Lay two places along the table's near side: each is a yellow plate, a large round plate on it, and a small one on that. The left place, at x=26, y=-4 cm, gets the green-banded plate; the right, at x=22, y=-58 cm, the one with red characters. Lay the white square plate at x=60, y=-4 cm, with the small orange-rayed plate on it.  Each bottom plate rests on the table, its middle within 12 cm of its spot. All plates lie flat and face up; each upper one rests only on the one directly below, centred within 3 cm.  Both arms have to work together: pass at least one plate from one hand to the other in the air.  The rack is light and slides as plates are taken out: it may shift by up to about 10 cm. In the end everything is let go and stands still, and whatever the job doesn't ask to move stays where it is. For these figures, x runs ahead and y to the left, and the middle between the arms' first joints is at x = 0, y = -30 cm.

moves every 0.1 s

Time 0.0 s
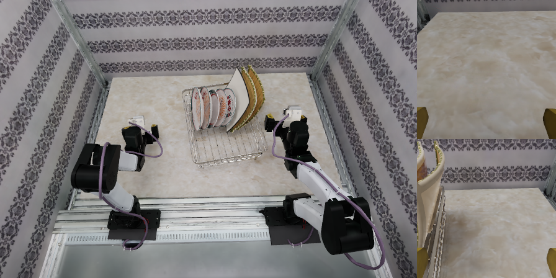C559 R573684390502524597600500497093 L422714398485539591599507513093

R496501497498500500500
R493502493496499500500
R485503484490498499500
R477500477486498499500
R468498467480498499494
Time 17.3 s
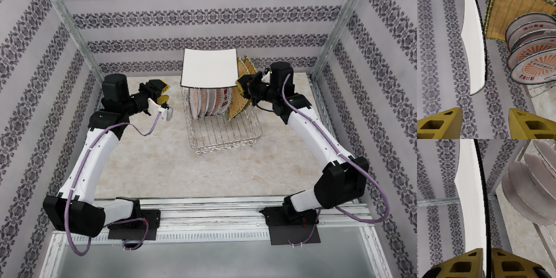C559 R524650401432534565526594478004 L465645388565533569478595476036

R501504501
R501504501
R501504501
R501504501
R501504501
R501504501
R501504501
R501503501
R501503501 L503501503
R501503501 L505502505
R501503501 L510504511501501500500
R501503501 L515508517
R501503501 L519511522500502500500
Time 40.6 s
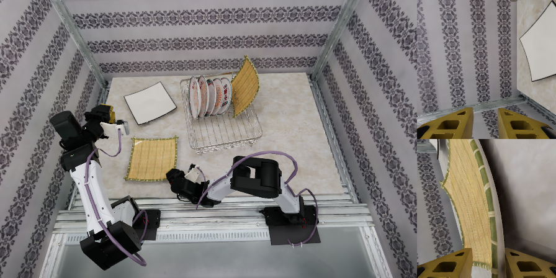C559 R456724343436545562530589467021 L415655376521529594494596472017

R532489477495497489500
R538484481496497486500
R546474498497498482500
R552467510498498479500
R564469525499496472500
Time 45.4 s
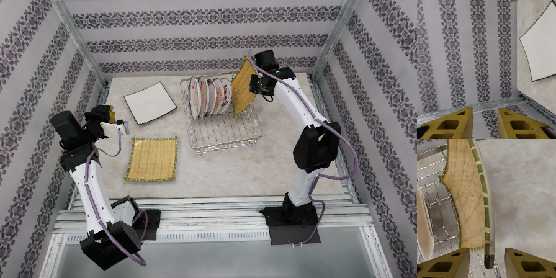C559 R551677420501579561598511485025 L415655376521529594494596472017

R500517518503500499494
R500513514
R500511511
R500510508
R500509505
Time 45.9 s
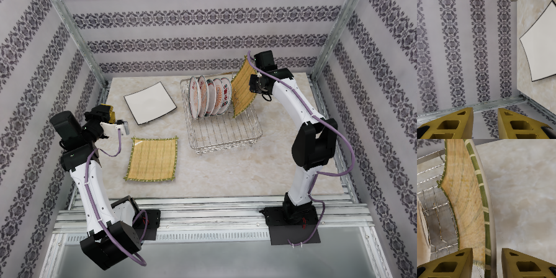C559 R551679423501578562598510485021 L415655376521529594494596472017

R500509504
R500509504
R500509503
R500507503
R500504502
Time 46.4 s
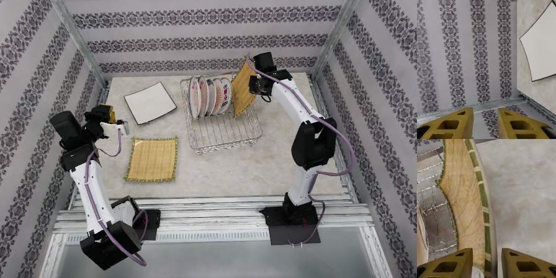C559 R551681424501578563598510486021 L415655376521529594494596472017

R500501502
hold
hold
hold
hold
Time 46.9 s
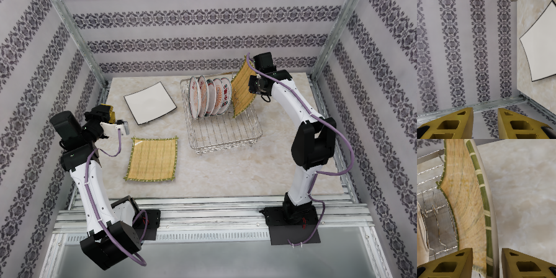C559 R551681424501578563598511486021 L415655376521529594494596472017

R501501499499501500480
R501501499499501500480
R500501499499500500493
R500501499499500500493
R500501499499500500493
R499498499500500498493 L507501497499502500500
R498495499500500497493 L514502493499503501500
R496487498501501492493 L532505482497508501500
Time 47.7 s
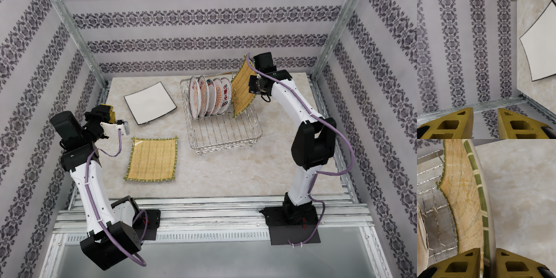C559 R551681424501578563598510485009 L416655376521529593493596472017

R496480498502501488493 L547508472496511502500
R494470497503501483493 L563511462494515502509
R495461496504501480493 L569517456492516502509
R500453495507502480493 L567521456489515502510
R505446494510503481493 L560524458488512502505
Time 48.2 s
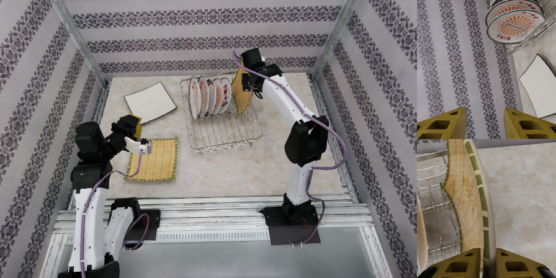C559 R546676423513577563599493488008 L445655361545530584480595476029

R512437494514505487493 L551524464487508502507
R516427496519506492493 L544523467488504503505
R518418495523508499493 L539519470490502503500
R518407491526509506493 L537516473492500503500
R517395489529510511493 L531514480493498503500
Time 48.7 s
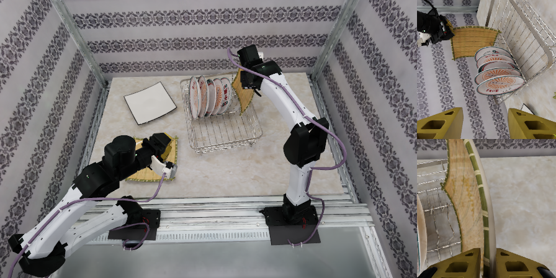C559 R546668422518573566598487487008 L471661344563540566470591473034

R516386486532511516493 L529514485493497503500
R514392487531511518493 L519508492495495502500
R512405487528510519493 L512501496497495500500
R510424490522508515493 L503495500499495498500
R509439491518506512493 L499491501500496497500
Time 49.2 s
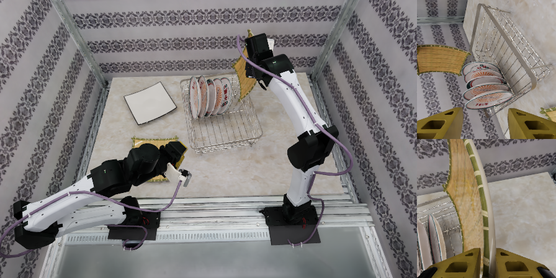C559 R548651421516564575598500479008 L479667341561548563464588468034

R509445491517505509493 L498489501501496496500
R508447492517504509493 L499489500501497496500
R507446493517504508493 L500489499500498496500
R507446493517504508493 L500490499500499496500
R507448494516503508493 L500490499500499497500
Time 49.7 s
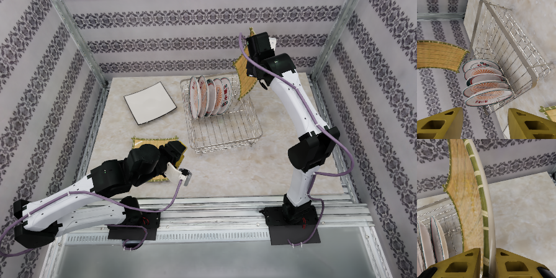C559 R548648420515563576597504478008 L479666341560547564466588467034

R506453495515503506493 L500491499
R505465497512502505493 L499492499
R502481501508501502493 L499497500
R498497505
R497508506 L499502500
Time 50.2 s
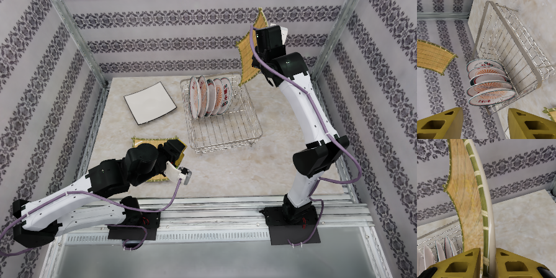C559 R551634418514551585596513476008 L479664341561545565469589467034

R496512505497499499493
R497512505496499499493
R497512505497499499493
R497512504497499499493
R497512504497499499493
R497511504497499499493
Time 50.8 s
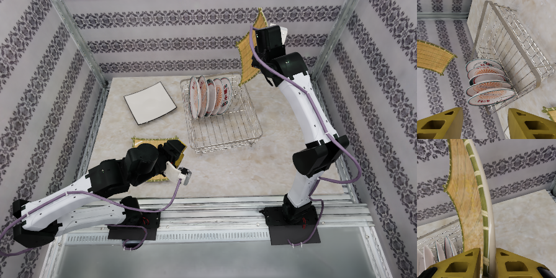C559 R550635418514552584596513476008 L479664341561546565468589467034

R497510504497499499493
R498507502
R499503500
R500500498
R500499498
R500499498
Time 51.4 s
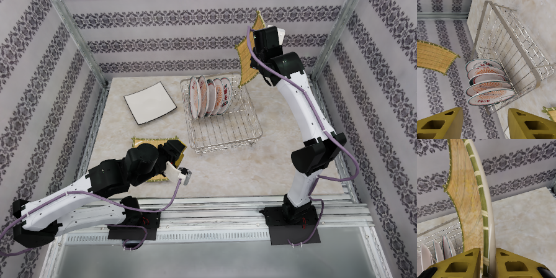C559 R550637419515553583596512476008 L479664341561546565468589467034

R500499498
R500499498
R500499498
R500499498
R500499498
R500499498
R501496494499500503493
R501492489498499506493
R501487479497498515493
R501479470496498523493
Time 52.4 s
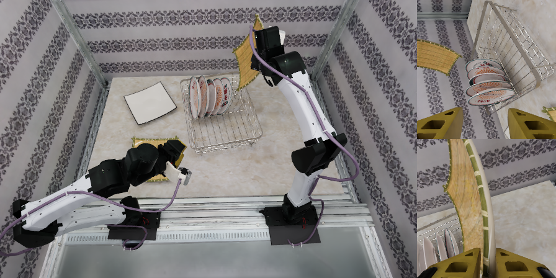C559 R550639418510558581596515477008 L479664341561546565468589467034

R498477460496498533493
R494476450495497540493
R488486443495496545493
R482501442493495548493
R474518442491493548493
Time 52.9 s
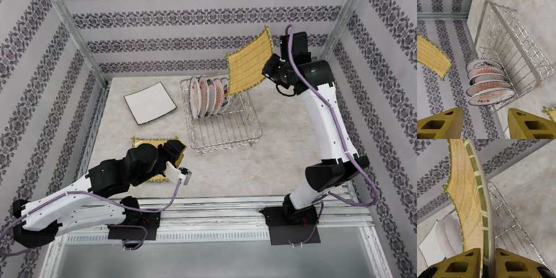C559 R551639399484564575581552473008 L479664341561546565468589467034

R467522448493493548493
R463523449496493547493
R463519447499493546493
R464516446501494541493
R464514446503494538493
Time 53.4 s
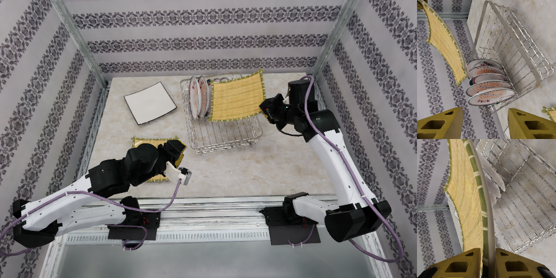C559 R544661373452558566548580464008 L479664341561546565468589467034

R465515450504495531493
R465518451504494527493
R471515460504495521493
R478512469504498517493
R485503483504501512493
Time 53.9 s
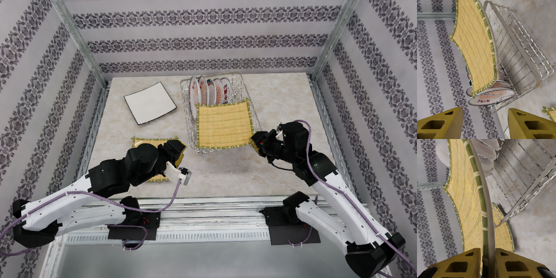C559 R535675354437549561534587465008 L479664341561546565468589467034

R490497492505503509493
R494490500505503507493
R496486504505503507493
R497485505505502506493
R496485504505501505493
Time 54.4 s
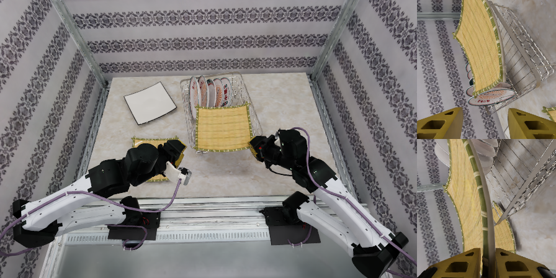C559 R534676353438547563531588465008 L479664341561546565468589467034

R495487503505500505493
R495487502504499505493
R495488501504499504493
R496491500503499503493
R497494499
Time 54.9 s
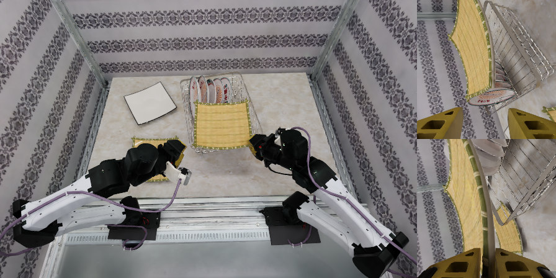C559 R533674353436542564528591468008 L479664341561546565468589467034

R499497500
hold
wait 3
L502502502
L504503505
L510507510500501500500
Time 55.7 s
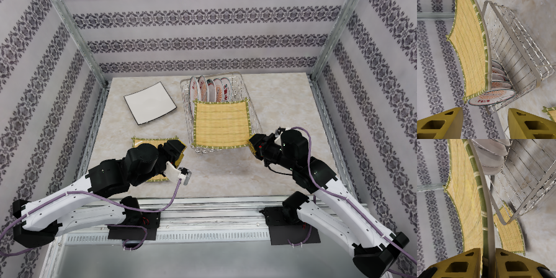C559 R533673354436541565527591469008 L479664341561546565468589467034

L515511516
L522515521499502499500
L526515522500503498500
L527511521501504497500
L527507519502504496500
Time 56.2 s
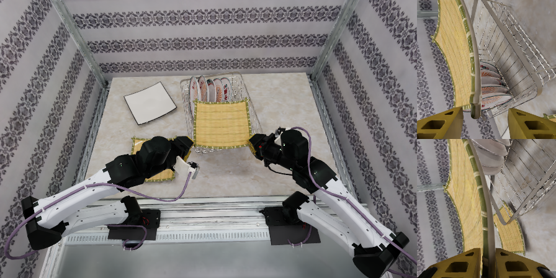C559 R533673354436541565527591469008 L485672349558550564464586465034

L523503516502503495500
L520501514502502495500
L515499510502502495500
L512499509501501496500
L507499506501501497500
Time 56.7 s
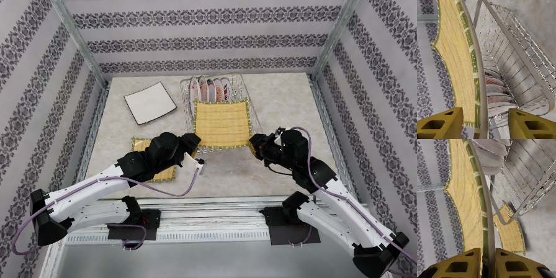C559 R533673354436541565527591469008 L490674353561549563465587466034

L505499505
L504499503
L504500503
L504500503
L503501503
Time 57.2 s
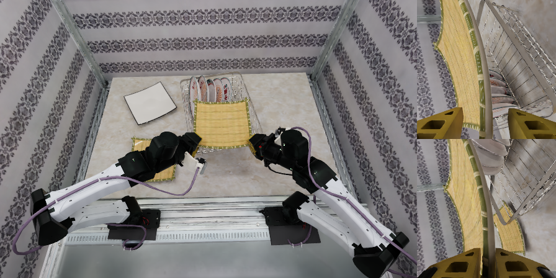C559 R533673354436541565527591469008 L491673353561547563466588467034

L503501502
L502501501
hold
hold
hold
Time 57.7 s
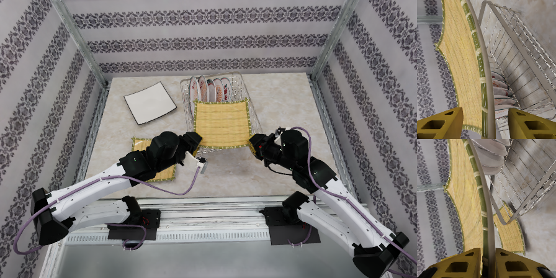C559 R533673354436541565527591469008 L491673354562547563467588467034

hold
hold
L499501500500500500466
L499501500500500500466
L499501500500500500485
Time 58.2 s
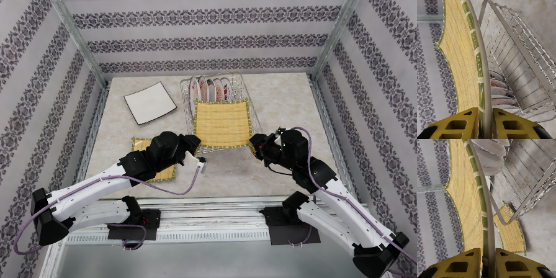C559 R533673354436541565526591467008 L491674354562546563468589467009

L500500499500500501492
L500501499500501501492
L500501499500501501492
R500500500501499499520
R500500500501499499520
R500500500501499499516
hold
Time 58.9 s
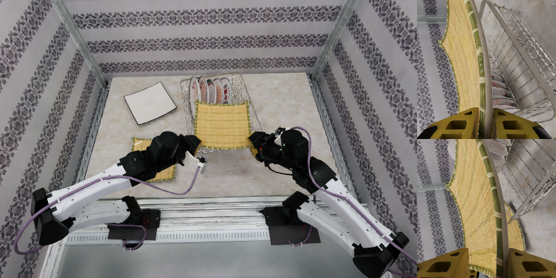C559 R533673354436541565527591469027 L491674354562547563467588466008

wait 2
R502499497
R505498495
R510494489
R516489484
R524481485500502497500 L497500494
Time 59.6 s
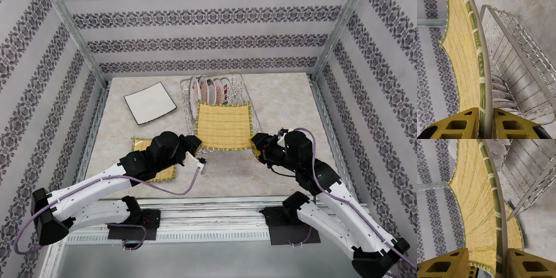C559 R537670351436541565527591469028 L492674353564546561467589467008

R529475489501502494500 L495502487
R534475504504503487500 L489507471500496502493
R537484515504503479500 L486511456500496502493
R538511532499504469500 L484499445501494496493
R537528546496504462500 L482488445502489490493
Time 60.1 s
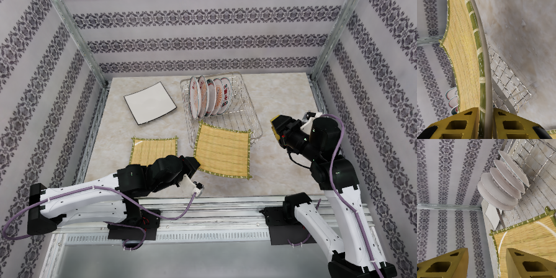C559 R552653360453536580539590483028 L489683333563557554451582470008

R538533553497505460500 L481487451502485487493
R541527554501506459500 L479493458501481487493
R540517549505507463500 L479504473501478488493
R539508546507508467500 L481511485502477488493
R531505534505507474500 L486519499502478486493
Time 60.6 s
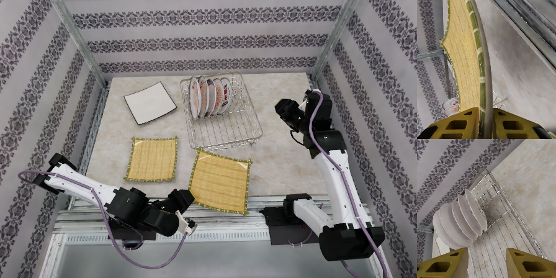C559 R565659383478547585574565483028 L485692308562558553450581470008

R525505525503506481500 L489528508503479486493
R517505513501505488500 L499529514503483485493
R512509506498504493500 L513524515503485483493
R508512502496503496500 L533514517502488481493
R506514500494503497500 L548505520501489480493
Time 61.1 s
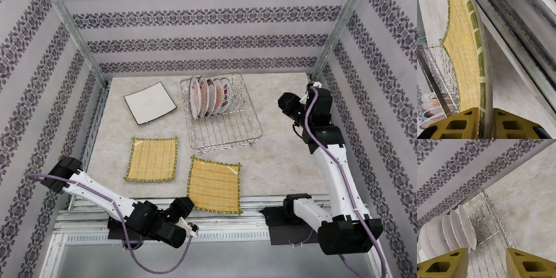C559 R568657386484543589580559486028 L484710311555559560450580468008

R506516500493503498500 L560498523501492480493
R505516499493503499500 L568495522501495481493
R504516498493503499500 L572492519501497482493
R503513497494502500500 L574489517501498482493
R502511496495501500500 L577481513501498480493
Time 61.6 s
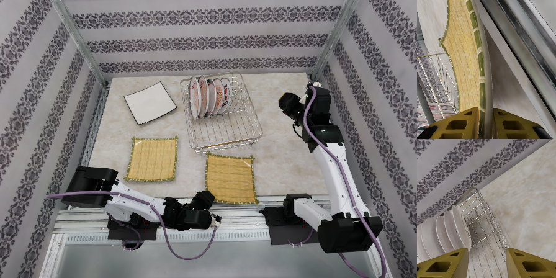C559 R569659387487546588580557482028 L503719320553557563452581466008

R500509497496500500500 L576481510500499482493
R500506498 L572482509500498484493
R500504499 L569483510500497485493
R500502500 L561484510500497486493
L554485510500496487493
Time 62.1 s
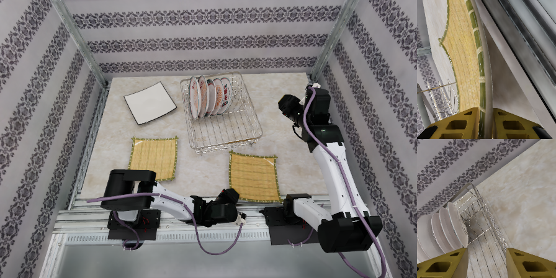C559 R569660386487549586580556480028 L526721323557555561455583467008

L542484509500496488493
L534484508500495488493
L523484507500495489493
L517484507500495489493
L514483507500495489493
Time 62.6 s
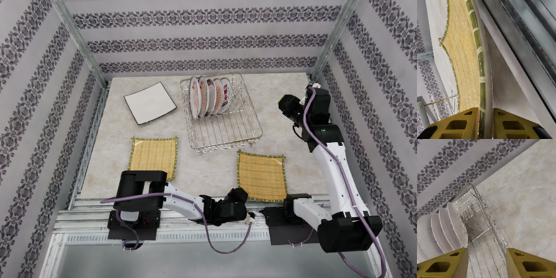C559 R569660386487549586580556480028 L532722323558554561456584468008

L513484507500495489493
L513483507500495489493
L513483507500494489493
L512483506500495490493
L511484505500495490493
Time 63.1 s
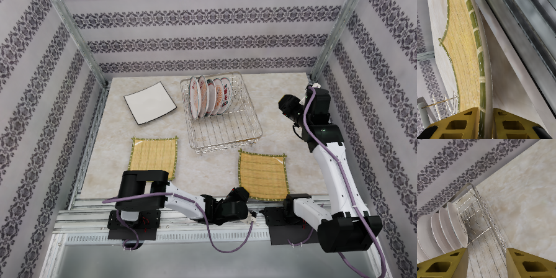C559 R569660386487549586580556480028 L534721324559553561458584467008

L507485505500495491493
L504489505501496494493
L501494504501497497493
L499497502
hold
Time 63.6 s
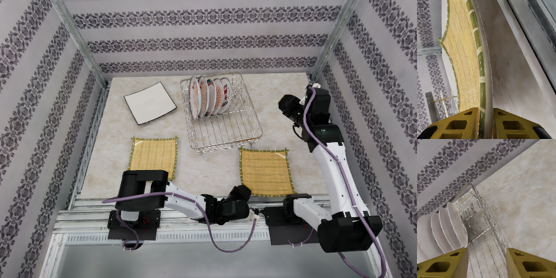C559 R569660386487549586580556480028 L536718325560549564465587466008

hold
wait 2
L500504499500500500493
L499507498501500499493
L499513498
L497520497501499498493
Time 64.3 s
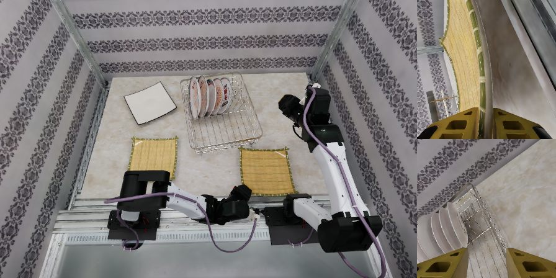C559 R569660386487549586580556480028 L537718325560547565467588466008

L495525496
L493528496501499499493
L491524497
L492520496500500501493
L493512495499501503514
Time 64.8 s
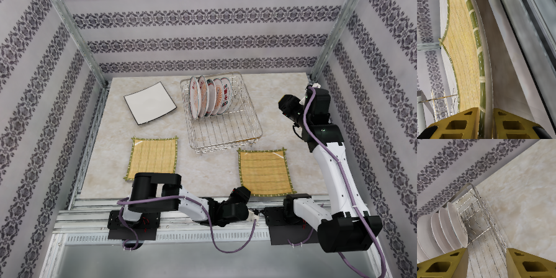C559 R569660386487549586580556480028 L537724326559545567470589466009

L494508495498501503500
L492508494497502505511
L490510492495503509500
L487509488495504510500
L483507483494504511500
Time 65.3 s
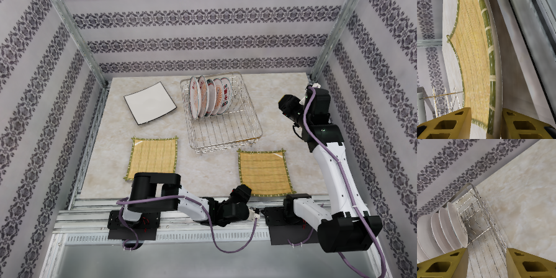C559 R569660386487549586580556480028 L537723327559545567473589464021

L477504477495504511500
L471504471495505512500
L465499475494503511500
L458496483494500511500
L452491504491494507500
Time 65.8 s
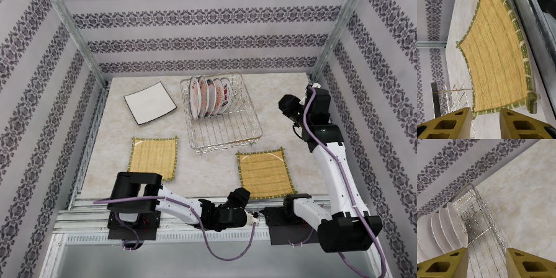C559 R569660386487549586580556480028 L534711320562544565480589459021

L449490518488489505500
L445494537483483501500
L444497552480479498500
L443501558476477496500
L447504553474478494500
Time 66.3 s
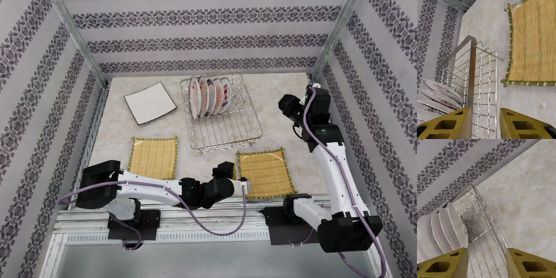C559 R569660386487549586580556480028 L519692341551541575517581444021

L452505548471480492505
L457502546470481489505
L462498545469482486505
L464497542469482484500
L467503540468483483500
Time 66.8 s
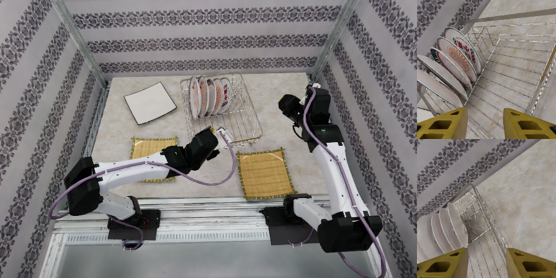C559 R569660386487549586580556480028 L504679369536546581561554442027

L468508538467483483500
L470514538466483482500
L473522538464483482500
L475530537462483481500
L476532536462483480500
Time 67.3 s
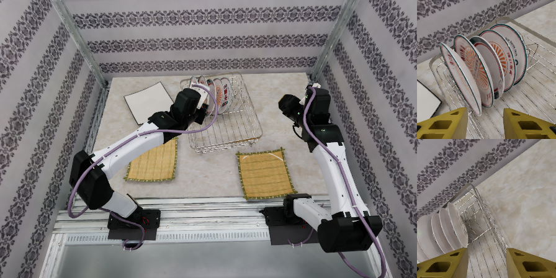C559 R569660386487549586580556480028 L489668396526552582591515462027

L481534528464486481500
L485535521466488483500
L492540506469494487500
L497542497472498491500
L502543485476502496500
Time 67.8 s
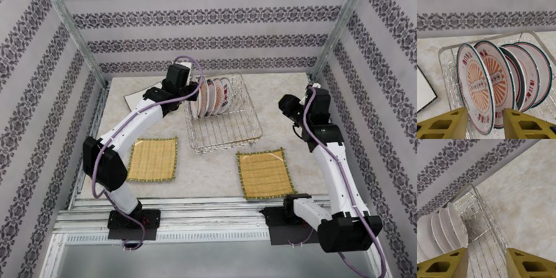C559 R569660386487549586580556480028 L481667411522559577597487482027

L505540481479505499500
L506538479482507501500
L505536480483507502500
L505536481484507503500
L504536481484507503500
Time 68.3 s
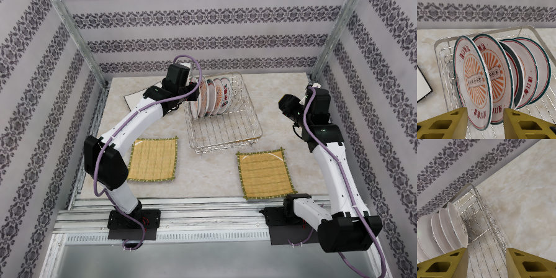C559 R569660386487549586580556480028 L482669410524563574597483483027

L504533483485506503500
L502527484488505503500
L500519487491504502500
L499512491494502502500
L499508494496501501500
